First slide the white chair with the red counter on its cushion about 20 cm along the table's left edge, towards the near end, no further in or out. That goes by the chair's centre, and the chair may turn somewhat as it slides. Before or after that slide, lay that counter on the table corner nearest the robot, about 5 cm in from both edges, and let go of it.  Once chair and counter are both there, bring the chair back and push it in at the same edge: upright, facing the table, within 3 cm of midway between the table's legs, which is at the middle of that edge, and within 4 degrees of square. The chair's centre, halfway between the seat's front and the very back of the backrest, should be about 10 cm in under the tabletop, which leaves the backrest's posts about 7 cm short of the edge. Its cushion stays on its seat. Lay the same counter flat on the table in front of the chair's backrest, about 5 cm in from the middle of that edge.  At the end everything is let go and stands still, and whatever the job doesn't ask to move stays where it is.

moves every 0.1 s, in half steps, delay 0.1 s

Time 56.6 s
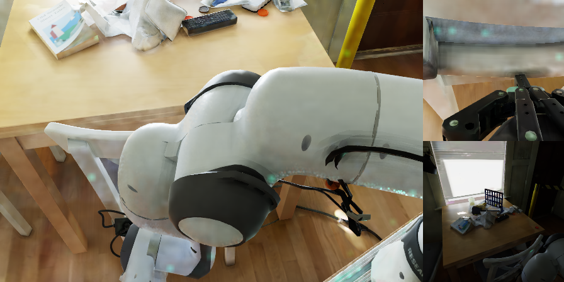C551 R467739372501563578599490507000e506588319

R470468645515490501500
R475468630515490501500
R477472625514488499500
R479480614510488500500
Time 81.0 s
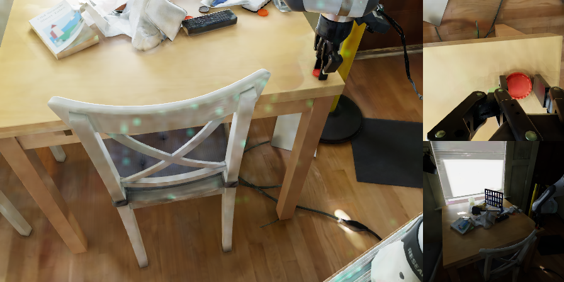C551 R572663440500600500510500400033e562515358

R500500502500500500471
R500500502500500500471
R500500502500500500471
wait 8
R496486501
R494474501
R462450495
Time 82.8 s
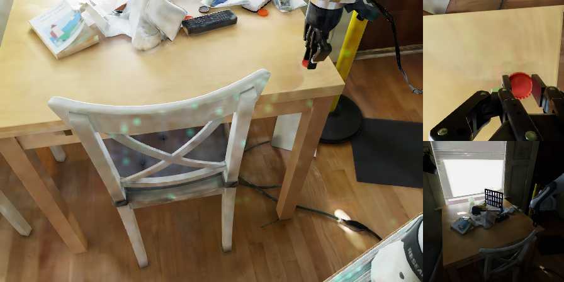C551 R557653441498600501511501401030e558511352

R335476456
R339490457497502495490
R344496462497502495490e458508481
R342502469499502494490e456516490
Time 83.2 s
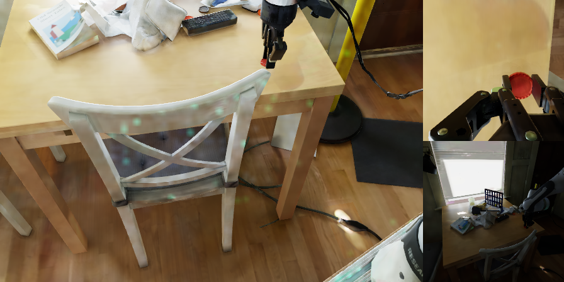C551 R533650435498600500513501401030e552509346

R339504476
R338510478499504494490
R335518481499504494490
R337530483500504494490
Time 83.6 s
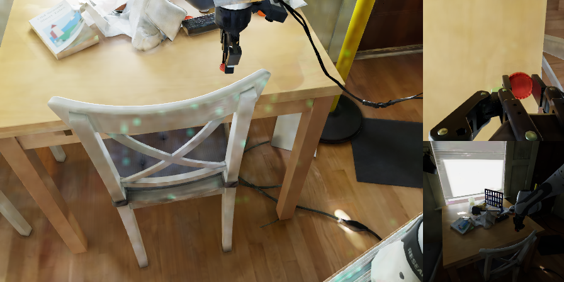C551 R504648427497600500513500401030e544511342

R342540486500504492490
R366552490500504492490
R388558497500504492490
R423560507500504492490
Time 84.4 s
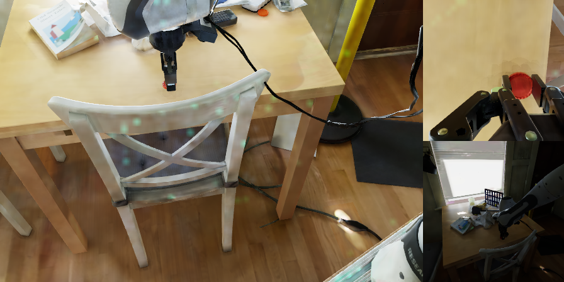C551 R476656422498600500514500401030e531522342

R488538509499504496490
R490534509499506496490
R492534508499506496490
R494528508500506498490
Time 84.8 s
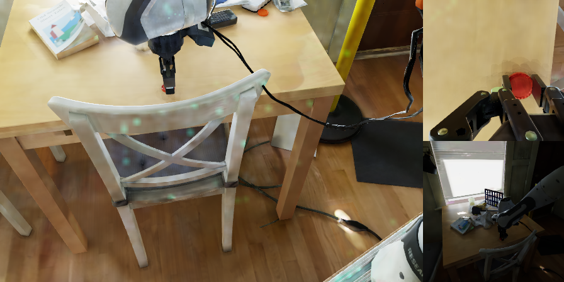C551 R475659422499600500514500401030e530525343

R494524508
R494520508
R494518508
R494518508
R494518508
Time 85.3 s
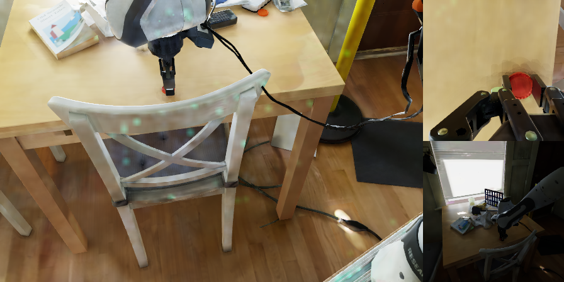C551 R475660422499600500514500401030e529525343

R496518507
R498514507
R500508506
R501502504
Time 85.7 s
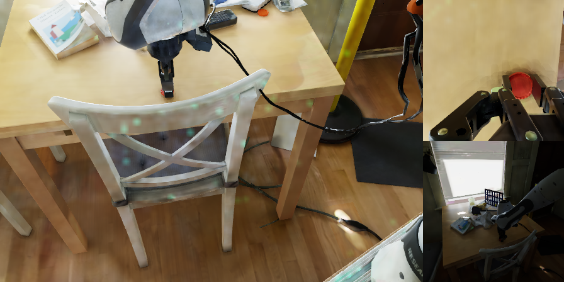C551 R474662423499600499511499401030e529527344

hold
R500496500
R501496498
R501496498
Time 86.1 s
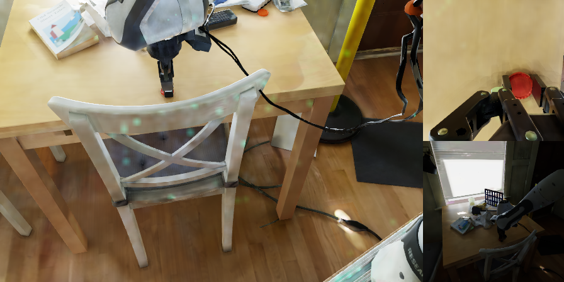C551 R474662424500600500511500401030e529528345

R503498497
R501498498
R501498498
R501498498
R501498498
R501498498
R501498498
R503498497
R501498498
R501498498
R501498498
R501498498500500498540
R503498497500500498540
R501498498500500500540
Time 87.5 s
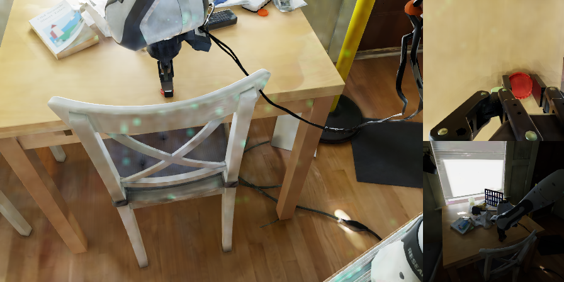C551 R474662424500600500511500401035e529528345

R501498498500500500531
R501498498500500500521
R501498498500500500512
R503498495
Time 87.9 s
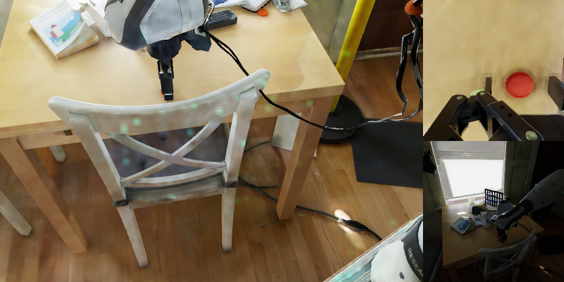C551 R474662424500600500512500401069e529528345

R503500495
R503500495
hold
hold
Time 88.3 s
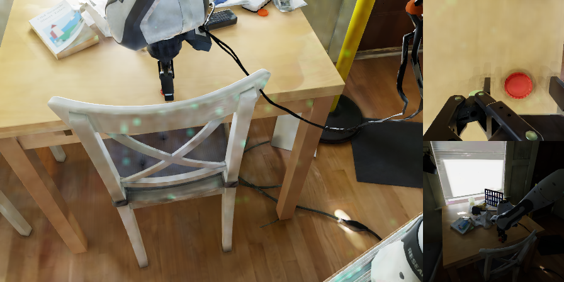C551 R474662423500600500511500401070e529527345

hold
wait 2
R499486504
R499472504
R500434502
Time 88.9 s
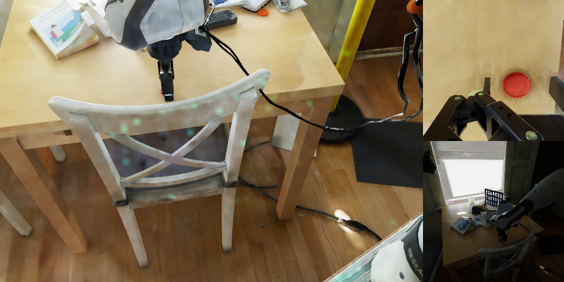C551 R474661423499600500512500401070e530526344

R502402501
R506388499
R507386496
R509414496
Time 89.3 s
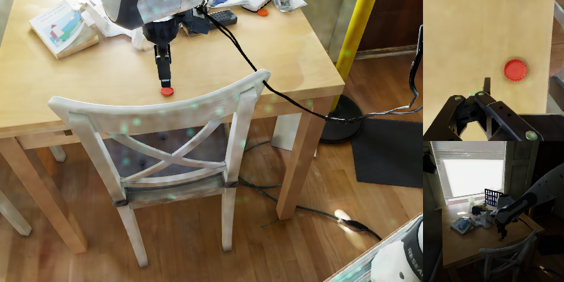C551 R473647424499600500512500401070e533520341

R509442496
R509474496
R508494498
R506504500
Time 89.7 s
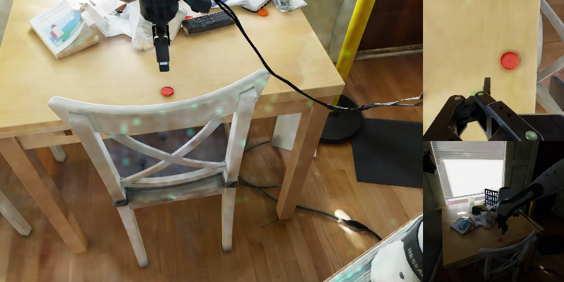C551 R473639423498600500512500401070e536516339

R505504503
R503502505
R501502506
R501502506
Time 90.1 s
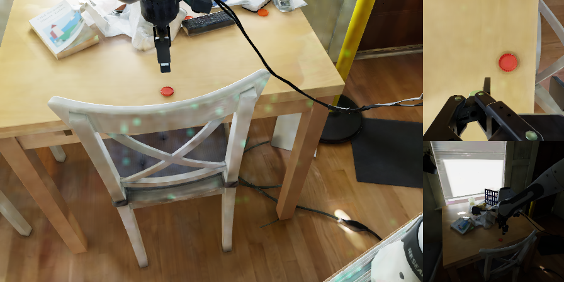C551 R474639423499600500512500401070e536515339

R499502504
R499502504
R499502502
R499502502
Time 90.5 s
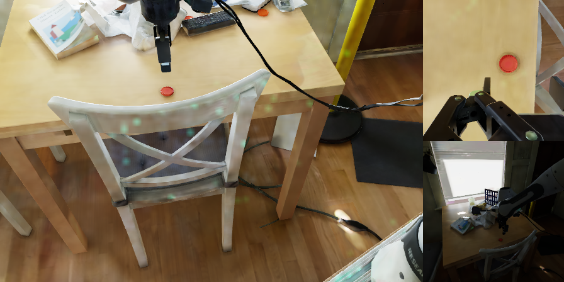C551 R474640423500600500512500401070e535515339

R497502503
R497502503
R497502503
R497502505
R497502505
R497502505
R497500505
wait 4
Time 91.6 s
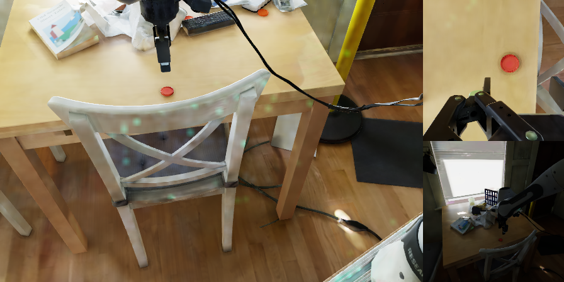C551 R474640423500600500512500401070e535516339

hold
hold
hold
hold
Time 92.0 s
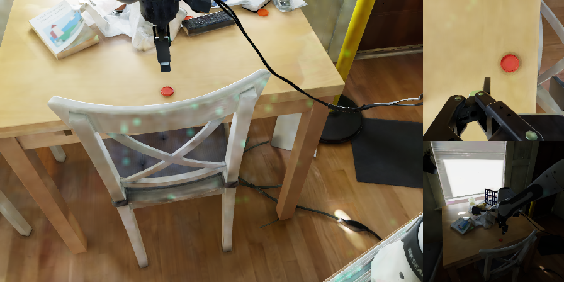C551 R474639423500600500512500401070e535516339

hold
hold
hold
hold
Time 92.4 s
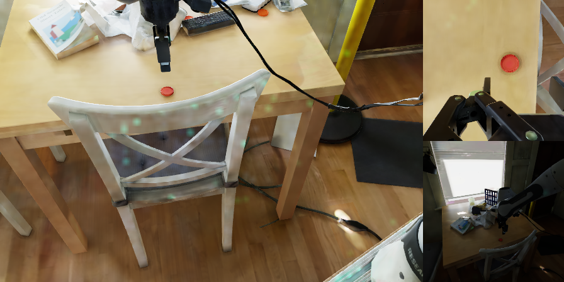C551 R474639423500600500512500401070e535516339

hold
hold
hold
hold
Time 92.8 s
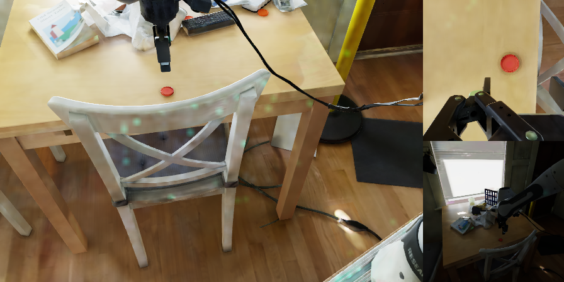C551 R474639423500600500512500401070e535516339

done
